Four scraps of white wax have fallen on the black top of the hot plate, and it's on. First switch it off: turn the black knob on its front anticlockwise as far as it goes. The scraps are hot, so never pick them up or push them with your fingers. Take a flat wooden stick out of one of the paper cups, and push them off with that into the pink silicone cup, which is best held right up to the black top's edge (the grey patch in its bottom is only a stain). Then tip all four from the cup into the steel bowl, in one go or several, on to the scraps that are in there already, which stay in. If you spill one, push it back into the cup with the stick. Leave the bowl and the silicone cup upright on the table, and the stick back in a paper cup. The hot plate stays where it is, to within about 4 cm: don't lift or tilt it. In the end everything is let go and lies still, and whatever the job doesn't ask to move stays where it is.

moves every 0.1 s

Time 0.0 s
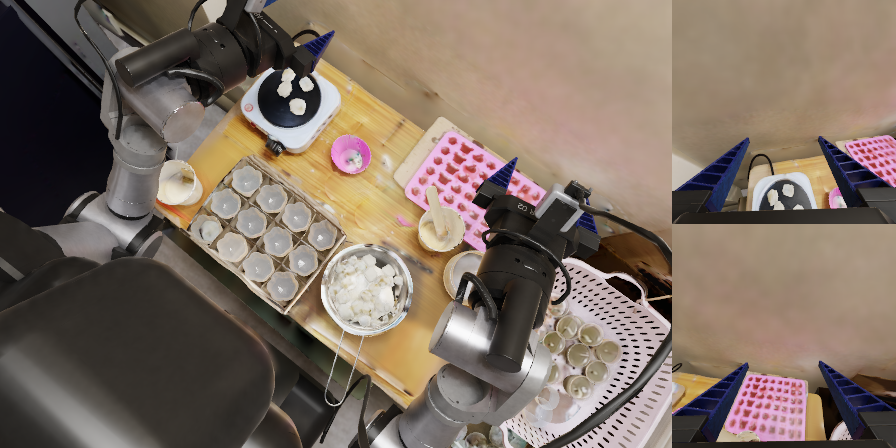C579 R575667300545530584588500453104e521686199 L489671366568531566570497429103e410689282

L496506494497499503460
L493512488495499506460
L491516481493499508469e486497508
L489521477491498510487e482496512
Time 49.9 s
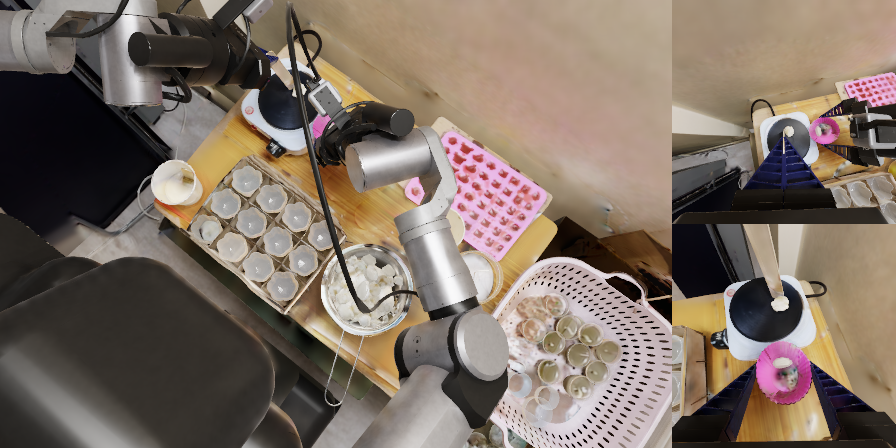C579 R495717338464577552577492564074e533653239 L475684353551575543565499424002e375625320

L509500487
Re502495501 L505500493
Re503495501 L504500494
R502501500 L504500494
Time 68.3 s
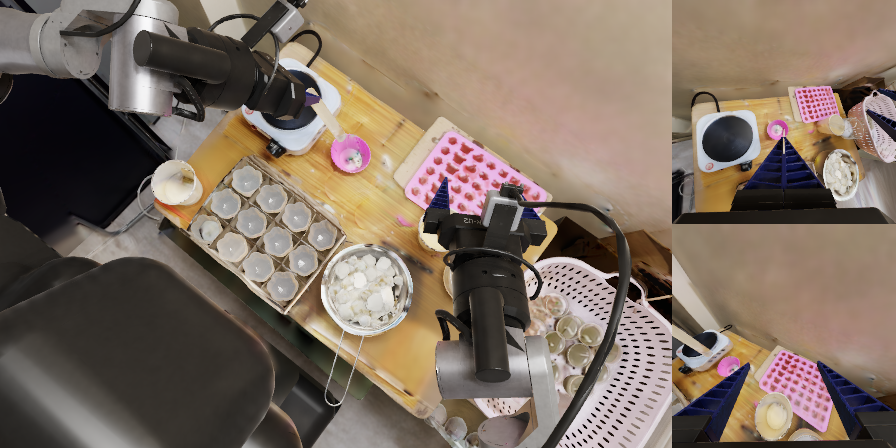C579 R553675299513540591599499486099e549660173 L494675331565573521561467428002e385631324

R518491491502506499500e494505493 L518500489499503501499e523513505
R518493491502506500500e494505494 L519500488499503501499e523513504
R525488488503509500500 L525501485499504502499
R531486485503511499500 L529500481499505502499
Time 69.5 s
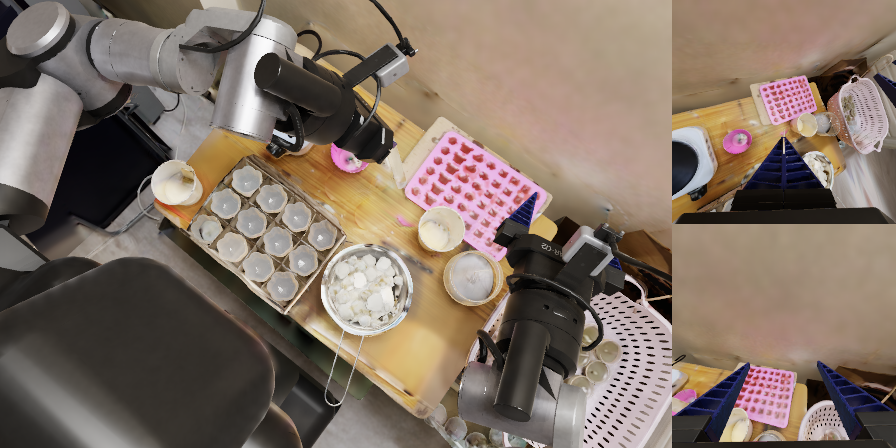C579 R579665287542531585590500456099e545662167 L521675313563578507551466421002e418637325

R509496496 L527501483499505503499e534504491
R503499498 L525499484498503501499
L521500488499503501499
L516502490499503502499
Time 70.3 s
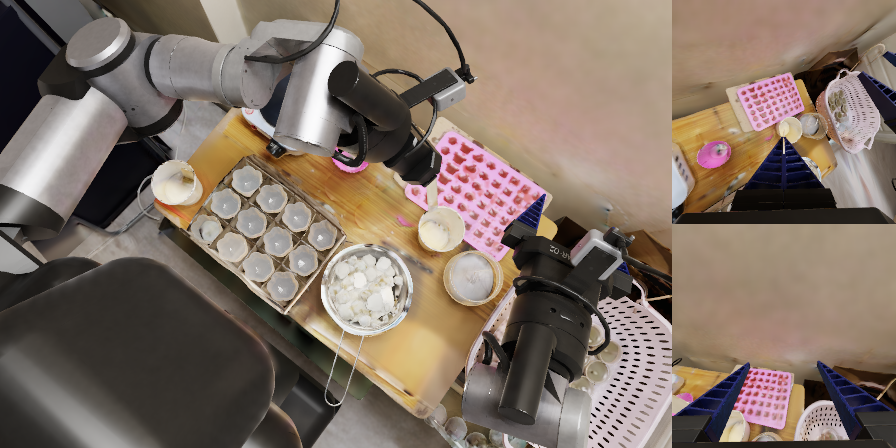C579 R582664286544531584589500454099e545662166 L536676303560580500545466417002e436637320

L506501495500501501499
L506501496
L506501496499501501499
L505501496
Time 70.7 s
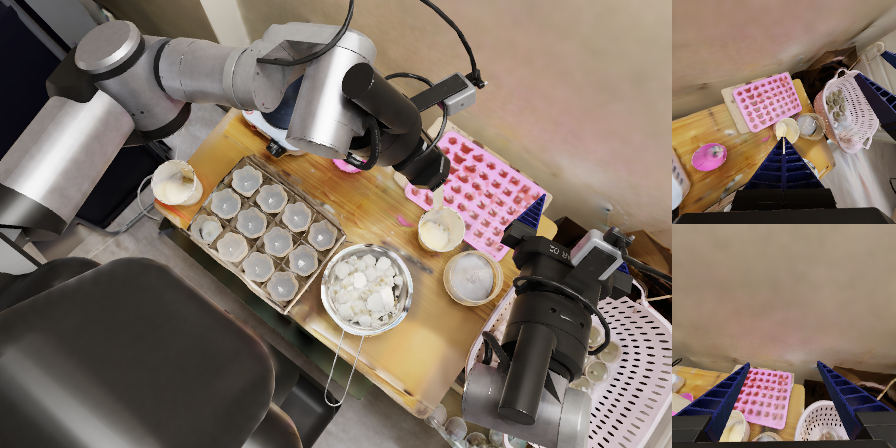C579 R581664286544531584589500454099e545662166 L538676302559581498544466417002e438636318

L503500498
hold
hold
hold
L501510498499501499499
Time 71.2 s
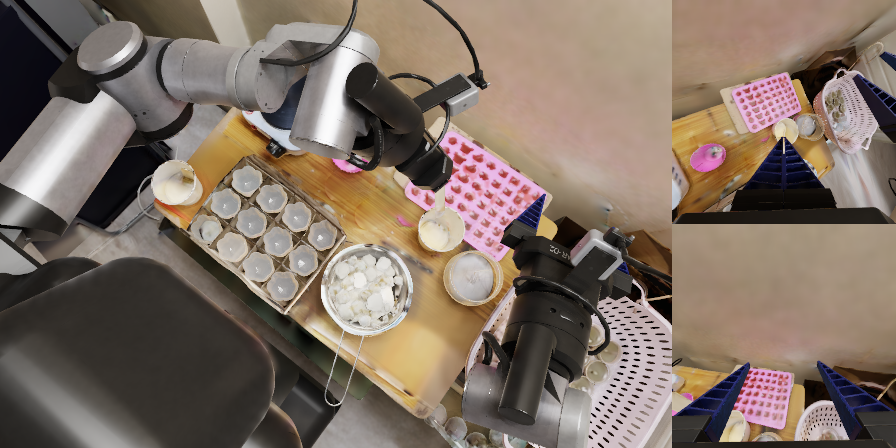C579 R581664286544531585589500454099e545662166 L539676301559581498544465417002e439637318

L501518498498501498499
L499529498496501498499
L500534497494501498499
L499528498496500499499
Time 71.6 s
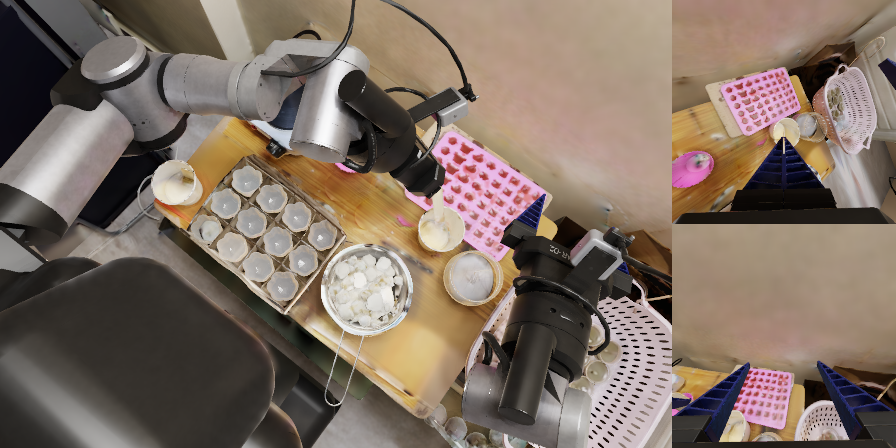C579 R581664286544531585589500454099e545662166 L540687300562578492541459419002e435644318

L500523498497499499499
L501522497496500498499
L500522498496500499499
L500517500
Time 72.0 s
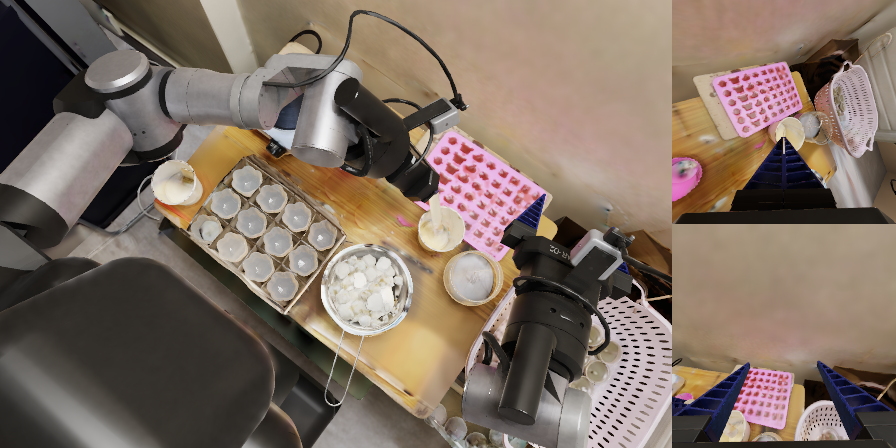C579 R581664286544531585589500454099e545662166 L540695300564576489541454421002e433650316

L500513498499500499499
L500512498e498512495
L500510498499500500499
L501507498
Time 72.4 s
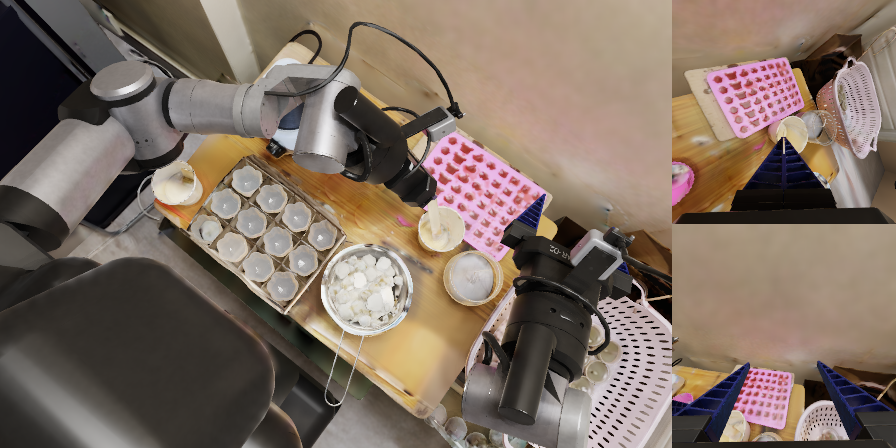C579 R581664286544531585589500454099e545662166 L540700299564576488540453421002e433653315

L501506500
L501506499
L500507499499500500499
L500507499
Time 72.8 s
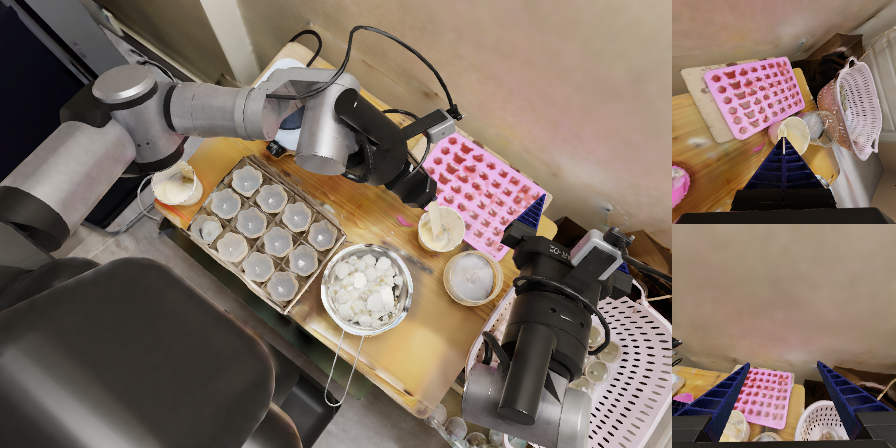C579 R581664286544531585589500454099e545662166 L541701299564575487540452422002e433655314

L499504499
hold
hold
hold
L500501499500500500535
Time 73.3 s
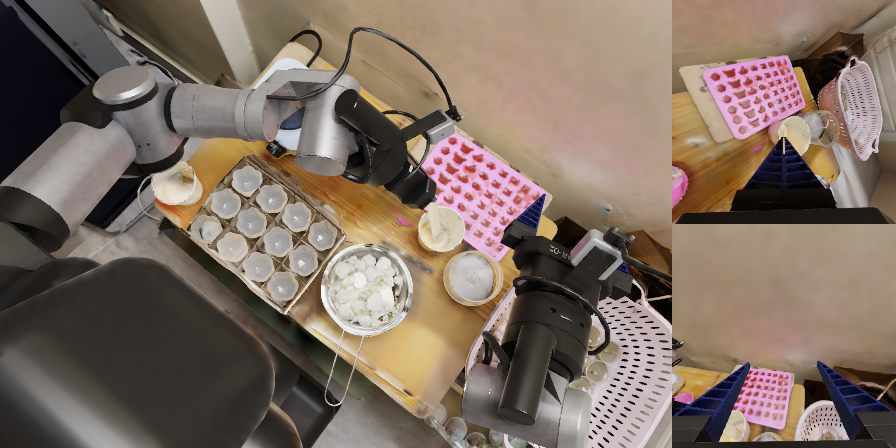C579 R581664286544531585589500454099e545662166 L541702298564575487540452422002e432655314

L500501500500500500535
L500500500500500500524
L500500500500500500506
hold
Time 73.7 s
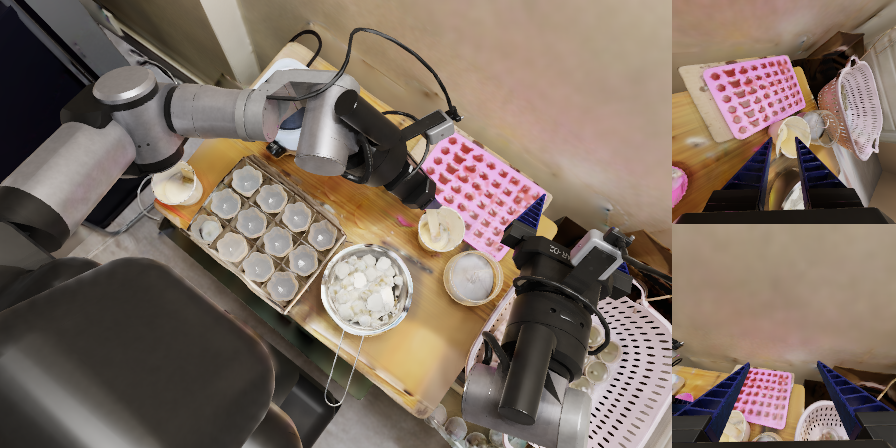C579 R581664286544531585589500454099e545662166 L541702298564575487540452422035e432655314

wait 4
L494493501
L489487502
L481475507
L474468509
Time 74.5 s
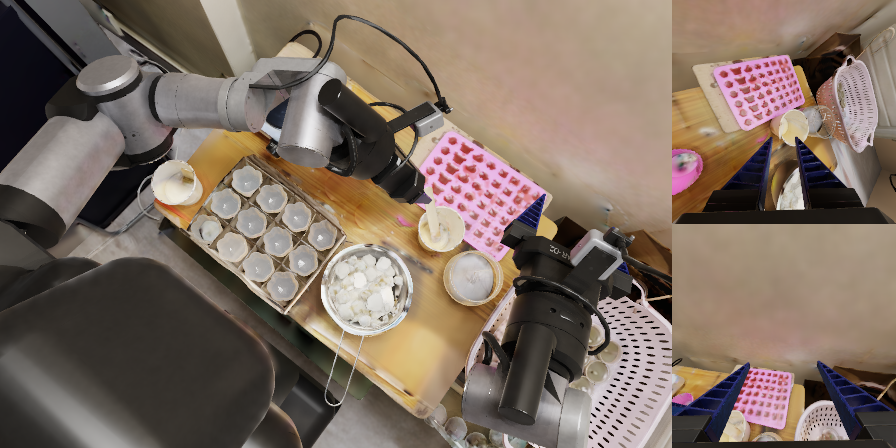C579 R581664286544531585589500454099e545662166 L534696300564576487541452422035e427652318

L470464516
L468464519
L475470518
L483478512
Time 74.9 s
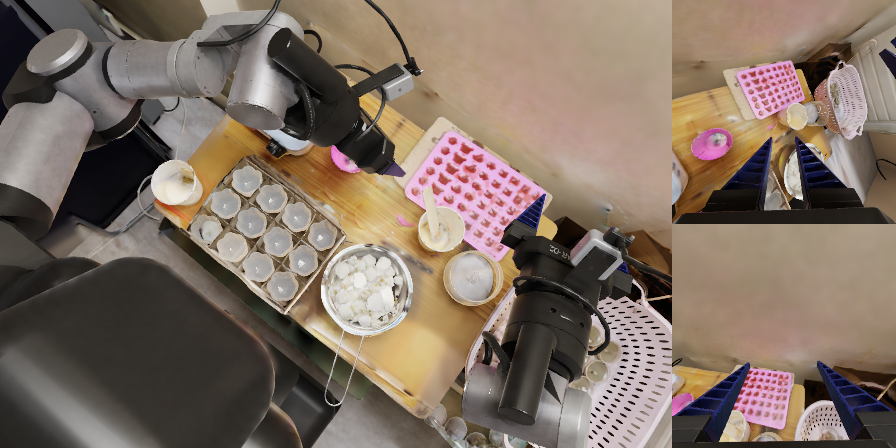C579 R581664286544531585589500454099e545662166 L523684307564576487541452422035e418647323

L491489505e494500501
L498496502e499504499
hold
hold
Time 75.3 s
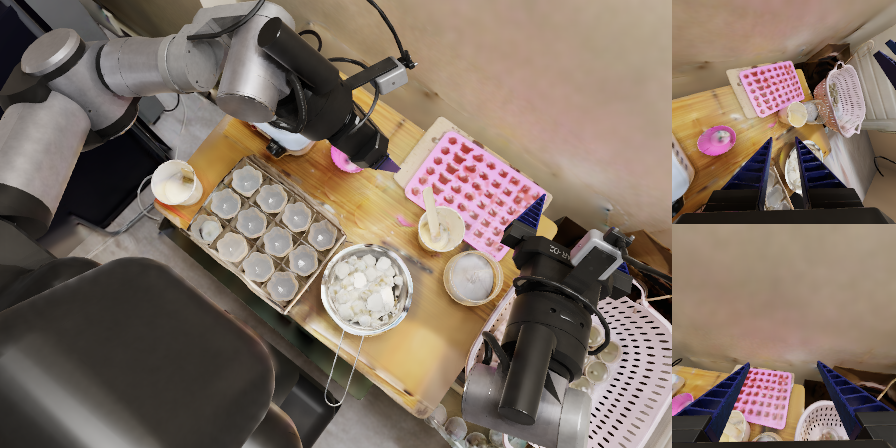C579 R581664286544531585589500454100e545662166 L521682308564576487541452422035e416647323

hold
hold
hold
hold
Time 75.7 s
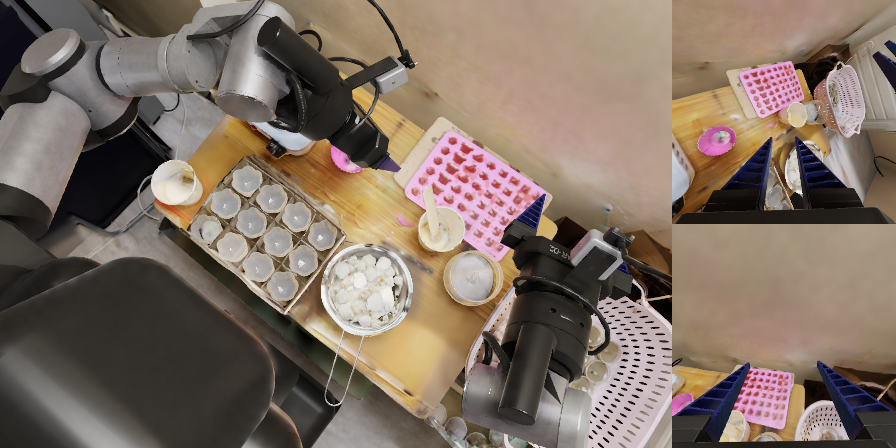C579 R581664286544531585589500454100e545662166 L521681308564576487540452422035e416647323

hold
hold
hold
hold
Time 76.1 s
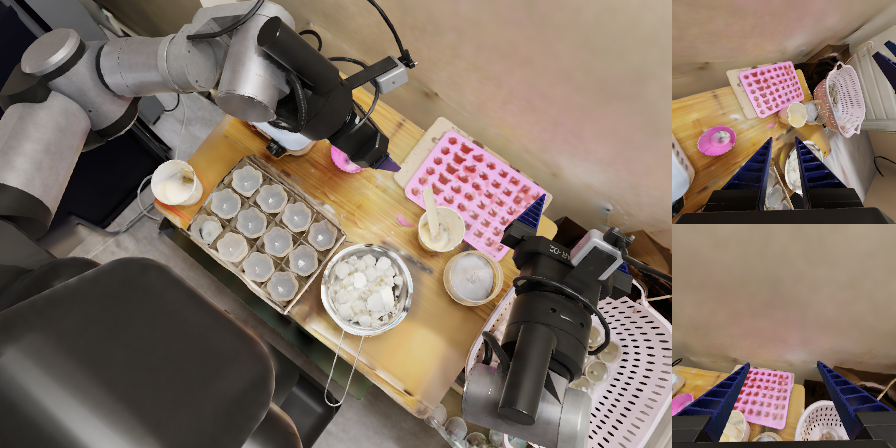C579 R581664286544531585589500454100e545662166 L521681308564576487540452422035e416647323

hold
hold
hold
hold
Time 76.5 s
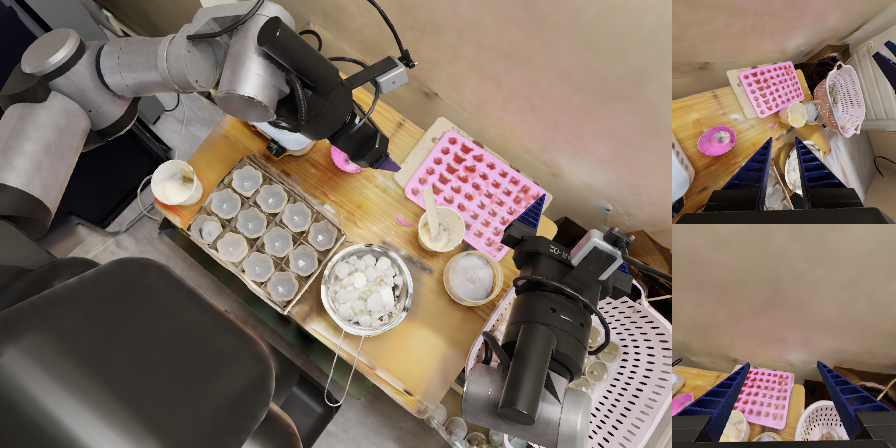C579 R581664286544531585589500454100e545662166 L521681308564576487540452422035e416647323

done
